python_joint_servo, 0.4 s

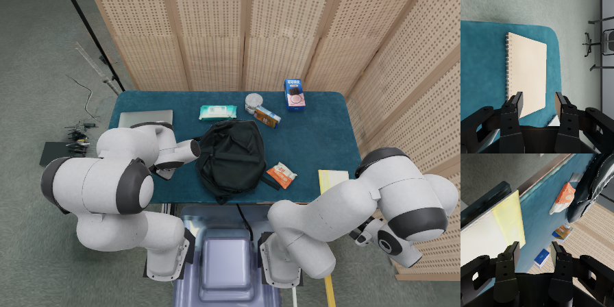R joints -54 20 -30 -147 61 99 22, 200 -505 81, 75 51 -42, -2 65 76, 41. L joints -4 -9 -1 -165 68 121 82, 306 382 131, -1 80 -60, 13 60 79, 42. Camera -128 -40 1134, 46 3 -89, 5 -100 -1
right.servo_j([-0.945, 0.341, -0.528, -2.573, 1.068, 1.728, 0.377])
right.gripper.move(0.041)
left.servo_j([-0.073, -0.162, -0.016, -2.872, 1.181, 2.117, 1.428])
left.gripper.move(0.042)

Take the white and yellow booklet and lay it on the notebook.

right.servo_j([-1.136, 0.597, -0.520, -2.486, 1.203, 1.496, 0.415])
right.gripper.move(0.036)
